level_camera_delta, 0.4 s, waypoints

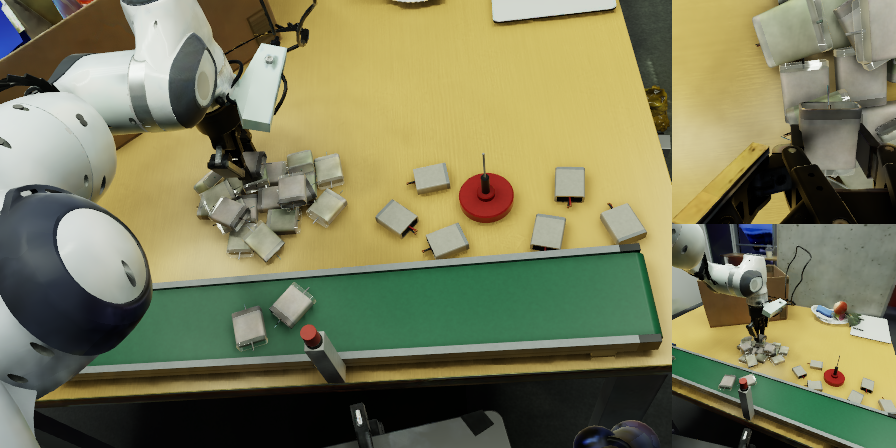R -324 811 632, 0 100 0, -12 0 -99, 41. Camera 871, -19 84 52, 98 22 0

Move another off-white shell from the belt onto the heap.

R501510499500500500515
